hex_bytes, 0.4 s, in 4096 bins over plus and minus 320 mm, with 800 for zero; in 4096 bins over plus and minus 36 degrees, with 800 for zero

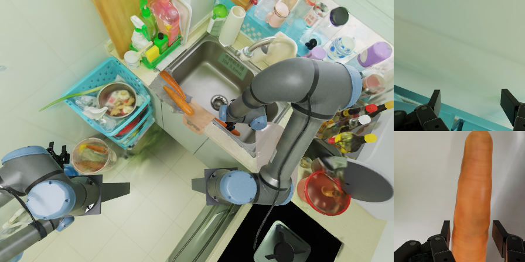R 331 1078 321, -29 92 -25, -31 -34 -89, 51. L -601 1124 194, -12 11 99, -36 -93 6, 71. Camera 1748, 14 96 25, 99 -14 0

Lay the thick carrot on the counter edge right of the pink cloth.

8007FF81B8008008006C2800800800800800800325
